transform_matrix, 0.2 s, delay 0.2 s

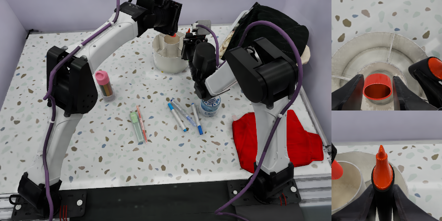R 521 -133 129, 99 9 7, 10 -99 -9, 15. L 543 -79 170, 69 -50 -53, -58 -81 1, 26. Camera -136 -21 718, 52 -2 -85, -6 -100 -1
right matrix: -0.063 0.095 0.993 0.521 -0.100 -0.991 0.089 -0.133 0.993 -0.094 0.072 0.129; gripper: 0.015
left matrix: 0.433 -0.580 0.690 0.543 -0.302 -0.814 -0.496 -0.079 0.849 0.007 -0.528 0.170; gripper: 0.026

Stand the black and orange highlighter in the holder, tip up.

right matrix: -0.060 0.095 0.994 0.521 -0.099 -0.991 0.089 -0.133 0.993 -0.093 0.069 0.127; gripper: 0.030
left matrix: 0.472 -0.580 0.664 0.548 -0.331 -0.815 -0.476 -0.082 0.817 0.005 -0.577 0.126; gripper: 0.015
